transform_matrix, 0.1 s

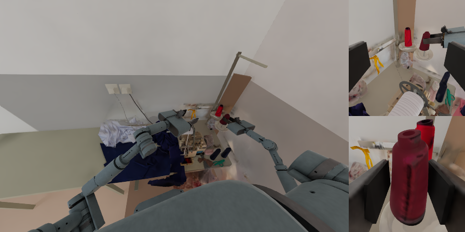R 493 -637 338, 96 -2 -28, -2 -100 2, 39. L 465 -264 487, 34 -91 -25, -93 -36 1, 85. Base. Head -19 45. Camera 115 -18 880, 66 -28 -70, -33 -94 6
right matrix: 0.282 -0.016 0.959 0.493 0.018 -1.000 -0.022 -0.637 0.959 0.023 -0.282 0.338; gripper: 0.039
left matrix: 0.099 -0.934 0.344 0.465 -0.226 -0.358 -0.906 -0.264 0.969 0.012 -0.247 0.487; gripper: 0.085
base: 0.000 0.000 0.000
head: -0.331 0.785

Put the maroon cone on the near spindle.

right matrix: 0.288 -0.018 0.957 0.492 0.013 -1.000 -0.022 -0.639 0.958 0.019 -0.288 0.321; gripper: 0.000
left matrix: 0.100 -0.934 0.344 0.465 -0.226 -0.358 -0.906 -0.264 0.969 0.013 -0.247 0.487
head: -0.329 0.783
